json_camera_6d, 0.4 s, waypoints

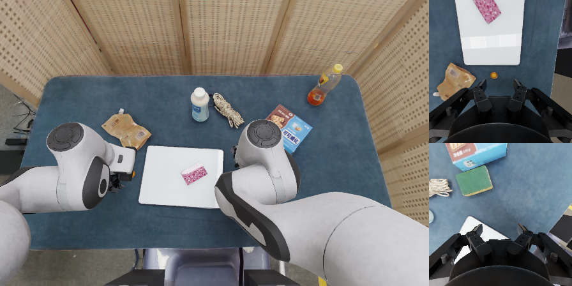R 99 94 777, 0 35 94, 51 81 -30, 85. L -301 103 766, -2 35 93, -6 93 -36, 66. Camera 877, 3 -36 -93
{"right": {"position": [0.099, 0.094, 0.777], "rotation": [0.858, -0.481, 0.179, 0.513, 0.806, -0.297], "gripper": 0.085}, "left": {"position": [-0.301, 0.103, 0.766], "rotation": [0.998, 0.062, 0.001, -0.057, 0.933, -0.355], "gripper": 0.066}}

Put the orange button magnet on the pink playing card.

{"right": {"position": [0.166, 0.105, 0.760], "rotation": [0.863, -0.464, 0.200, 0.505, 0.814, -0.288], "gripper": 0.085}, "left": {"position": [-0.310, 0.106, 0.852], "rotation": [0.992, 0.125, -0.015, -0.122, 0.926, -0.357], "gripper": 0.066}}
